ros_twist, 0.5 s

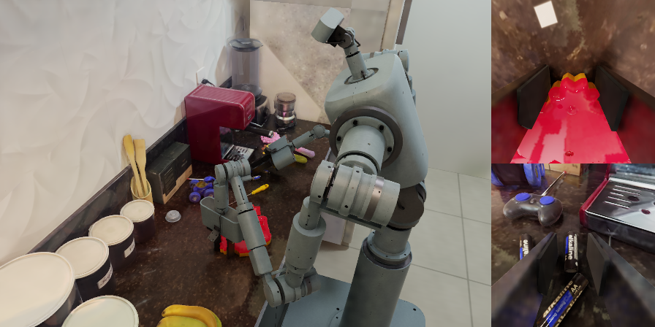R 428 -244 22, 75 40 -53, 47 -88 1, 32. L 360 217 16, 0 0 -100, 96 -29 0, 48. Camera -27 995 948, 31 -77 -56, -93 -37 0

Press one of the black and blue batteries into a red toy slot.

right_twist: {linear: {x: -0.001, y: 0.000, z: -0.009}, angular: {x: 0.00, y: 0.00, z: 0.00}}
right_gripper: {position: 0.031}
left_twist: {linear: {x: 0.000, y: 0.000, z: 0.000}, angular: {x: 0.00, y: 0.00, z: 0.00}}
left_gripper: {position: 0.003}
